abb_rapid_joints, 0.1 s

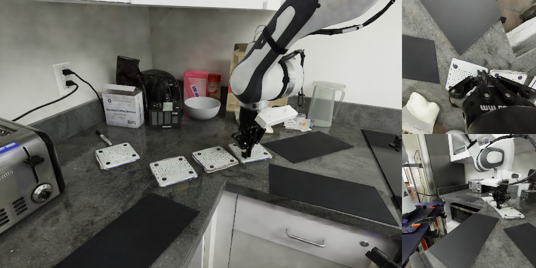R joints -9 36 8 -112 -9 148 -12, 615 -10 36, 0 0 -100, -28 96 0, 11. Camera 42 357 447, 84 -30 -46, -33 -95 3
MoveAbsJ [-9.3,35.8,8.1,-112.0,-9.3,147.9,-12.5], vmax, fine, tool0;
g_MoveTo 11.2;

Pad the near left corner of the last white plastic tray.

MoveAbsJ [-9.5,36.1,8.2,-112.0,-9.2,148.5,-12.8], vmax, fine, tool0;
g_MoveTo 2.5;
